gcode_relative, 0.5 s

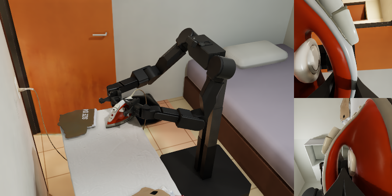R 544 -20 76, -6 100 -1, -1 -1 -100, 0. L 514 -15 95, 53 -85 1, -8 -3 100, 24. Camera 918 1483 1181, -28 -77 -56, -94 34 0

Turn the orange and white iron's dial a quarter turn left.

T1 G91 G1 X11.8 Y0.9 Z-14.9 A0.0 B-0.1 C0.1 S0.0
T2 G91 G1 X0.0 Y0.0 Z0.0 A0.0 B0.0 C0.0 S0.0
